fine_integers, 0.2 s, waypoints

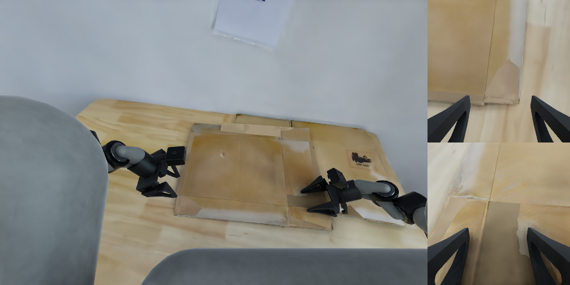R 382 -234 27, -1 88 -47, 100 0 0, 59. L 379 162 114, 0 -58 -82, -100 1 -1, 60. Base. Camera 66 62 611, 69 -1 -72, 0 -100 1
38241,-23407,2660,-15577,-15632,-9300,5931,37902,16234,11379,18649,-18792,5983,6013,0,0,0

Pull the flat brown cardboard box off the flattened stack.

37242,-22406,4160,-15534,-15653,-9246,5990,37902,16234,11379,18714,-18898,5920,5982,-8,15,-1
